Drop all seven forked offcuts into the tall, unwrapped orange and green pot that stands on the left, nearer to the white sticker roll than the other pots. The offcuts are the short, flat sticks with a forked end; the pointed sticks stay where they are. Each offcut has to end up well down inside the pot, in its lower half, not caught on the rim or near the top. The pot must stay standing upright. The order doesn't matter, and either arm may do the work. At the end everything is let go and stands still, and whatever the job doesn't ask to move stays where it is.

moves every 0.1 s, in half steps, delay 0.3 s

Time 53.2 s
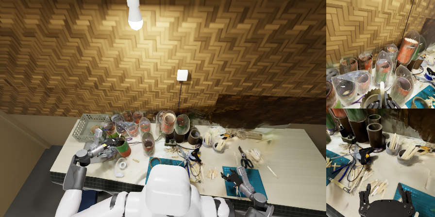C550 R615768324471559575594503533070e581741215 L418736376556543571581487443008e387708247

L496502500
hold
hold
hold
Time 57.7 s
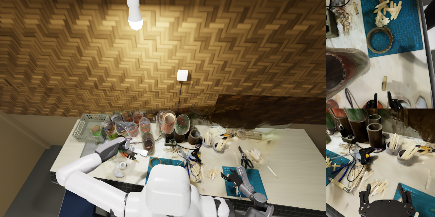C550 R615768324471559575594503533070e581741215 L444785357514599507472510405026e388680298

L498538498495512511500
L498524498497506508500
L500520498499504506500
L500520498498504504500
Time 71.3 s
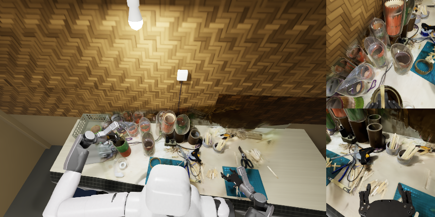C550 R615768324471559575594503533070e581741215 L419736378544576548555520419008e381694265

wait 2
L497502494
L495504490
L495504488
L495502490
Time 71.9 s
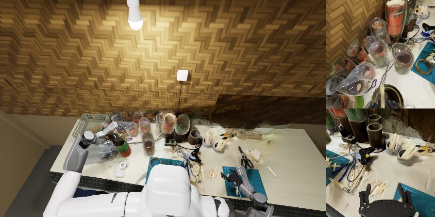C550 R615768324471559575594503533070e581741215 L418736378544576548555519419008e381695265

L498500496500500498516
L500500500500500498516
L500500500500498500512
hold
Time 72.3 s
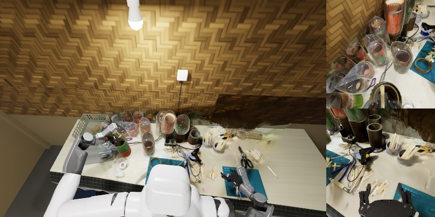C550 R615768324471559575594503533070e581741215 L417737376544576548555519419010e382697263

hold
hold
hold
hold
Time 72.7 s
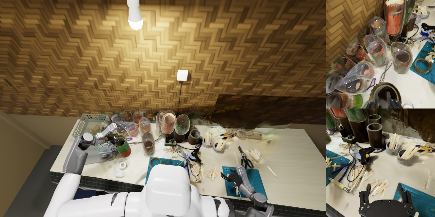C550 R615768324471559575594503533070e581741215 L417737376544576548556519419022e382697263

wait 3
L504502498e500500500
L516504497500504498500e500504502
L535506493498506496500e501510506
L555508487498508496500e503514508
L575508483497512494500e503518510
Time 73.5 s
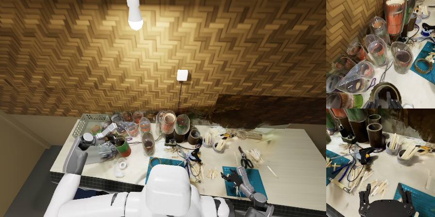C550 R615768324471559575594503533070e581741215 L417737376544576548556519419022e382697263

L589510480495514494500e503522514
L600508477495516494500e504524520
L610502472497520494500e504524522
L617498465499522494500e506524526
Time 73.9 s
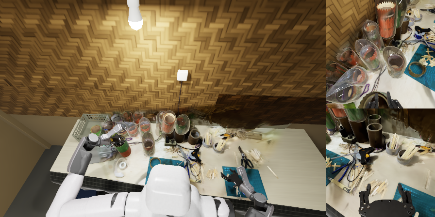C550 R615768324471559575594503533070e581741215 L429739373549576544551515416022e382700265

L621496459499524494500e507522528
L622494451500526496500e507520533
L616492447500526498500e507516537
L607490442500526500500e508512539
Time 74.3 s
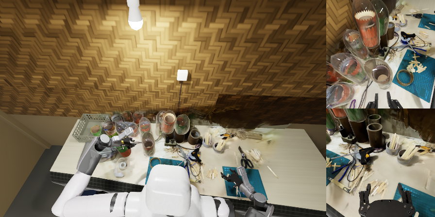C550 R615768324471559575594503533070e581741215 L451741367557575535540511409022e383705269

L595492441500526502500e506506540
L583492442500524502500e505502538
L568494448502520504500e505500532
L552496455502518504500e505500528
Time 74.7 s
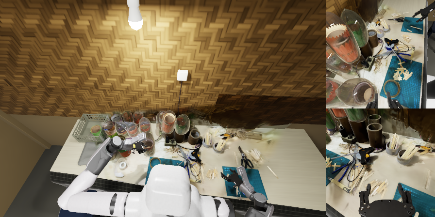C550 R615768324471559575594503533070e581741215 L475740354563575522522510403022e384708277

L537496466500514504500e504498522
L520498480500508502500e503498514
L509498491e500500504
L502500496
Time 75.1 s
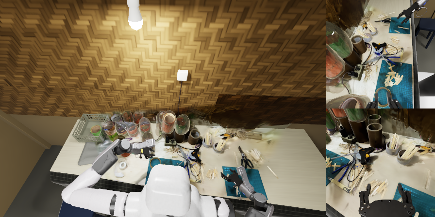C550 R615768324471559575594503533070e581741215 L486739345563576515510511401022e385708282

hold
hold
hold
L503502506500498498500e502506504
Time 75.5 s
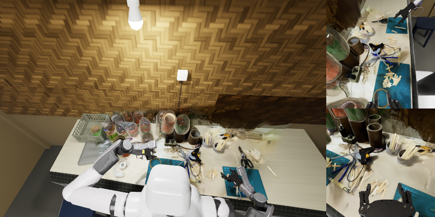C550 R615768324471559575594503533070e581741215 L487739344563576514508511401022e386708283

L508514521496496496500e509520515
L520530542489492493500e521538532
L533552557485488489500e534552547
L550572564483490491500e548560560
L567596556480494498500e565562574
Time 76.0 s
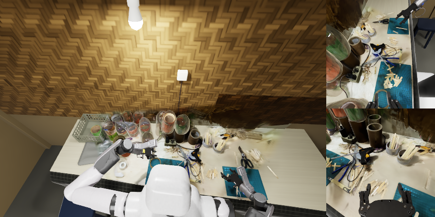C550 R615768324471559575594503533070e581741215 L488741347564575514511509401022e387711285

L587612546478498504500e580558587
L599624533481504512500e591546592
L604630521486508521500e601532593
L597628507493512529500e604518589
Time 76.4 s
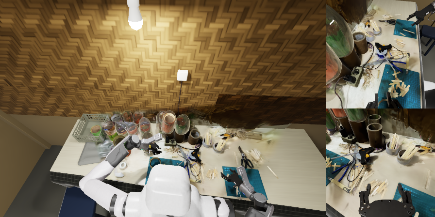C550 R615768324471559575594503533070e581741215 L501760361565575508518495402022e400723300

L585616502499516532500e604504579
L565600504505516534500e597494568
L547578508509514531500e583488555
L529556509508512525500e566486538
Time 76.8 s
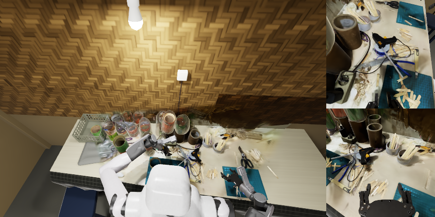C550 R615768324471559575594503533070e581741215 L520786364551586500512492401022e419728316

L515532509507508515500e540490522
L503514506503502508500e517496509
L498504502
hold
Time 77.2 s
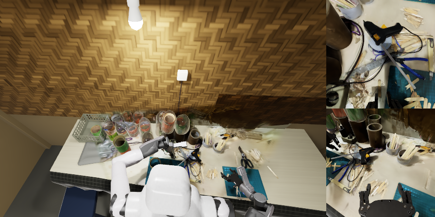C550 R615768324471559575594503533070e581741215 L527798365536593501504500400022e432727325

hold
hold
L498524502
L497546506
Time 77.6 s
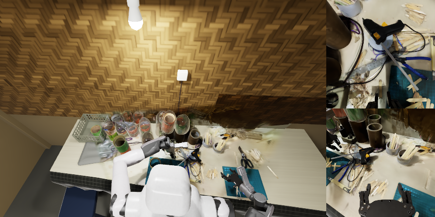C550 R615768324471559575594503533070e581741215 L527798365534594501505500400022e434727325

L500554502500502500500
L506548499
L508532497
L504518498
L502510498
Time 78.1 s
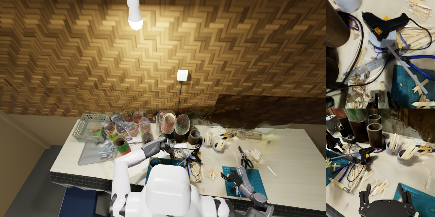C550 R615768324471559575594503533070e581741215 L527807367535594502504500400022e435729324

L500510498
L502510498500500500493
L502510500500500500493
L500510500500500502489
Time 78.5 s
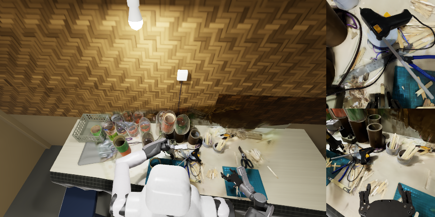C550 R615768324471559575594503533070e581741215 L527809367535594501504500400022e437730324

L498512498500500502492
L496510498500500502488
L496508498500500500492
L496508498500500500494
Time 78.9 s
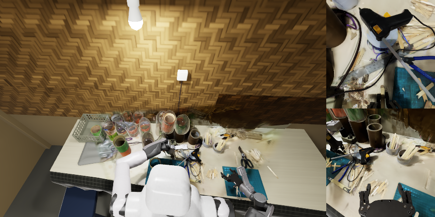C550 R615768324471559575594503533070e581741215 L528810367535594502504500400009e438730324

L494508499498500502494
L494508499498500502494
L494498499
L494486499
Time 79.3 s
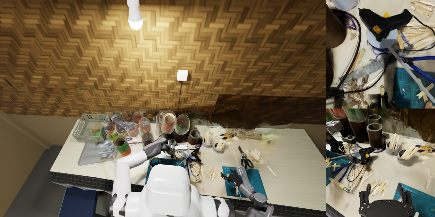C550 R615768324471559575594503533070e581741215 L529810367535594502503500400008e438730324

L490468499
L488454499
L492468503
L498486504
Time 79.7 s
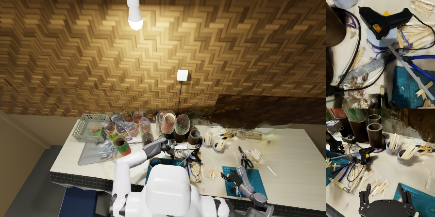C550 R615768324471559575594503533070e581741215 L527808366534594501504499400008e437729324

L502496500
hold
hold
hold
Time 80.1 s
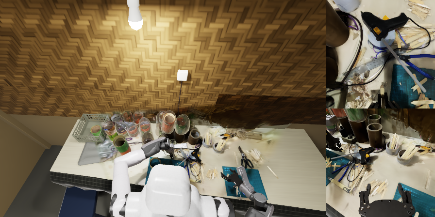C550 R615768324471559575594503533070e581741215 L526804366534594501504500400008e434727325

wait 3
L492488503e490494501
L473458511500500498494e470474507
L446418523500502496494e441446509
L422380525500506496494e418420507
L409350514499508494494e401400497
L401332493501508492494e394390480
L399328471501508494494e392390460
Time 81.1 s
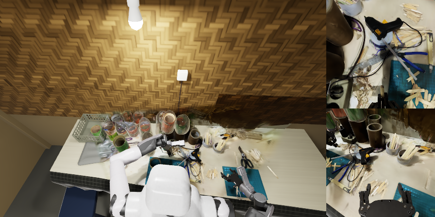C550 R615768324471559575594503533070e581741215 L517789368537593497501497400008e424717325

L405338448499510494494e405400444
L420356433499510494494e418414433
L431382430500508496494e431434430
L452416438500508496494e450454440
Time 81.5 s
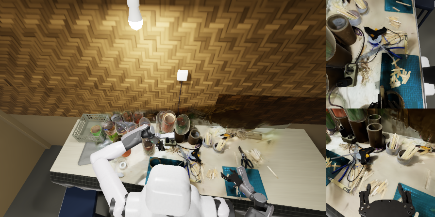C550 R615768324471559575594503533070e581741215 L499755361542590492494494400008e405698319

L470452461e470474461
L487484485e488490483
L496498496
hold
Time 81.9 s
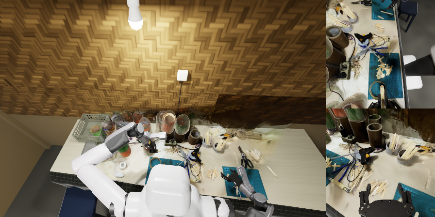C550 R615768324471559575594503533070e581741215 L488737348544589489489493401008e394688310

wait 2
L491502507498496496494e495500490
L462504528489482489494e481500468
L423504557484462477494e464502437
L379504583481444466494e453502408
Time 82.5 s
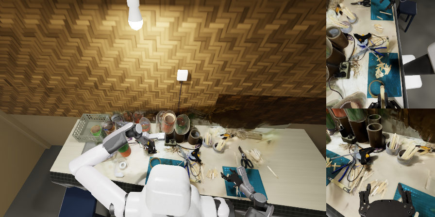C550 R615768324471559575594503533070e581741215 L488736348545588488489492401008e392687305

L336502597484430457494e454504388
L296498601492420455494e461504377
L271496587500416458494e473504376
L265498564507420465494e484502387
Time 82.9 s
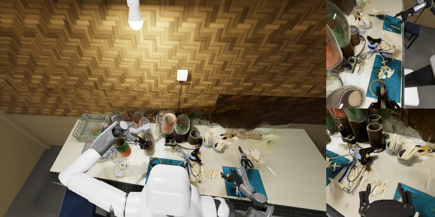C550 R615768324471559575594503533070e581741215 L467736362568573497519479404008e386687291

L294500535508434475494e494502408
L361504513505456486494e499502442
L442502503504482496494e500502476
L486500501
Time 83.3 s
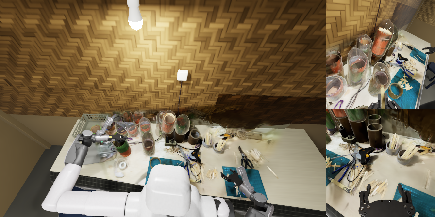C550 R615768324471559575594503533070e581741215 L424734376576552539559471425008e381688271

hold
hold
hold
L500500500500500500516
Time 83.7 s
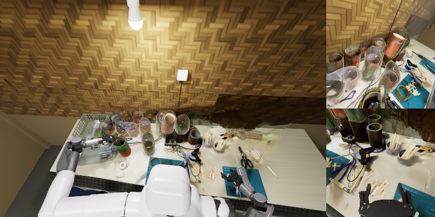C550 R615768324471559575594503533070e581741215 L417734376573550546564471429008e381688265

L500500500500500500516
L500500500500500500512
hold
hold
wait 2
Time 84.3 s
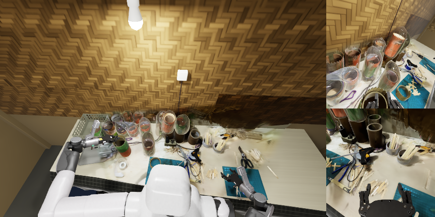C550 R615768324471559575594503533070e581741215 L417734376573550546564471429022e381688265

hold
hold
hold
hold
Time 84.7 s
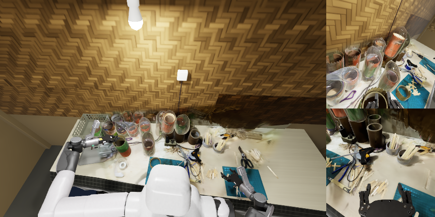C550 R615768324471559575594503533070e581741215 L417734376573550546564471429022e381688267

L516500505502506502500e499500510
L559498511509524509500e501500532
L620496513518548520500e502498564
L675490508527568528500e509496594
L710490493533586533500e518492615
L722492472540598539500e532486630
L718494450546606540500e546482634
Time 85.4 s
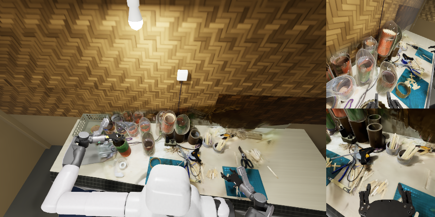C550 R615768324471559575594503533070e581741215 L437734378577556530544488411022e383687278

L701496432550606538500e560478627
L674502424549602536500e569474616
L642506425545594534500e574474602
L608504434541580528500e570476582
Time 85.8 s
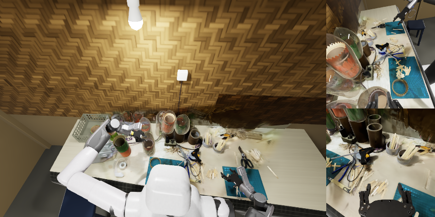C550 R615768324471559575594503533070e581741215 L474734371569572500481518403022e389685299

L578504449532562519500e557480557
L545502468519538510500e537486533
L519500486507514505500e515494515
L504500496
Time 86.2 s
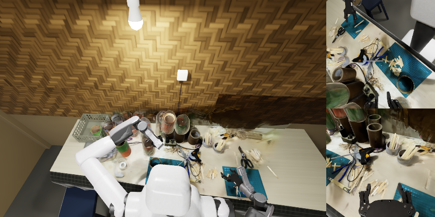C550 R615768324471559575594503533070e581741215 L501736357545589489422533446022e402680318

hold
hold
hold
L504508500498500500500e505502506
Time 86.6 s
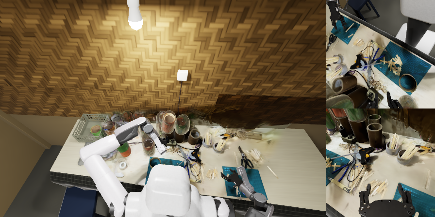C550 R615768324471559575594503533070e581741215 L503736355542590489418532452022e405679321

L514532501490502501500e520506518
L528564499478502502500e541514536
L540594494470502505500e563522549
L545618490467504507500e579530555
L549636486467504509500e595538556
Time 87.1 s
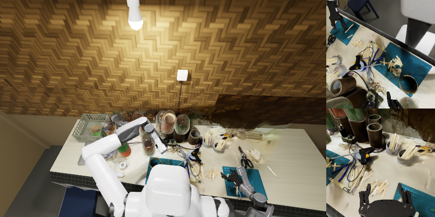C550 R615768324471559575594503533070e581741215 L506741355542589482418529451022e410681325

L547646484469502511500e603546549
L544644480473502512500e608550540
L540634480479502512500e607550528
L538618480487502509500e598546517
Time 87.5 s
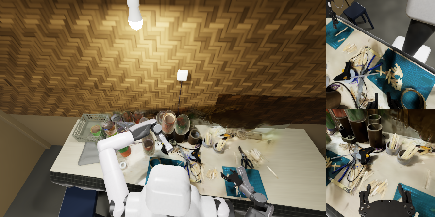C550 R615768324471559575594503533070e581741215 L516766353537585461415513448022e427687334

L533596483493504509500e585540508
L525570486495504507500e566532502
L517542492e540520500
L506520497e516508499
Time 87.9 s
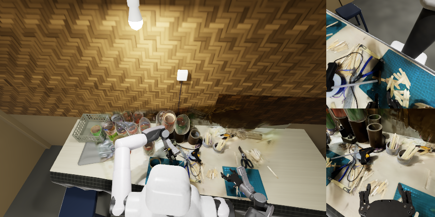C550 R615768324471559575594503533070e581741215 L524789349530582452414502449022e445695339

L500506500
L500502500
hold
hold
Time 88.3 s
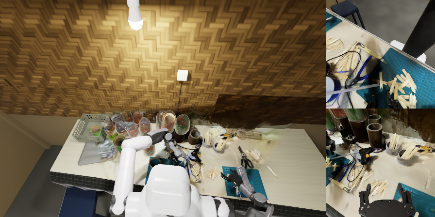C550 R615768324471559575594503533070e581741215 L526794348529582450414500450022e452699339

L504520496
L507540489
L508552481500498500500
L510554479
L508544479
L508534479
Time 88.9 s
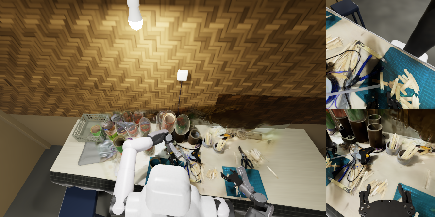C550 R615768324471559575594503533070e581741215 L528800346530582451414501449022e454702338

L507522487
L503514492
L500510498
L500508498
